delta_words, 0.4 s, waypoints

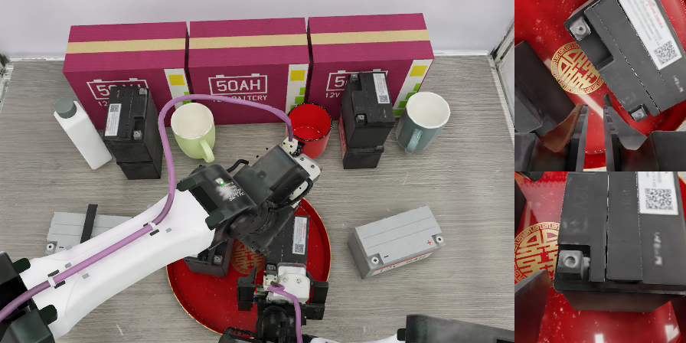R 33 808 205, 5 26 96, 100 0 -5, 86. L 1 731 252, 27 92 29, 76 -2 -65, 13. Camera 858, -1 89 45, 100 1 0

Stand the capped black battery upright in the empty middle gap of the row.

R right 7 up 11 away 14 tipnear 5 cw 1 tipright 1 open 1 L left 140 up 28 away 14 tipaway 13 ccw 18 tipright 5 open 19
